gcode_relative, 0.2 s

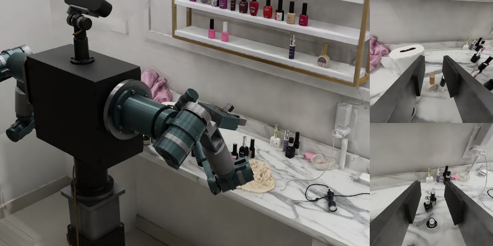R 656 -110 170, 89 -24 -38, -26 -97 0, 34. L 535 181 162, 95 -14 -29, -15 -99 0, 25. Base. Head 0 37. Camera -886 -1243 1061, 67 61 -43, 67 -74 0

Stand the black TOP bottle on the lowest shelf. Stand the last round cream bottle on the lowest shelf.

T1 G91 G1 X-1.4 Y4.0 Z-5.3 A0.0 B0.0 C0.0 S33.9
T2 G91 G1 X-3.2 Y0.5 Z-4.2 A0.0 B0.0 C0.0 S24.6
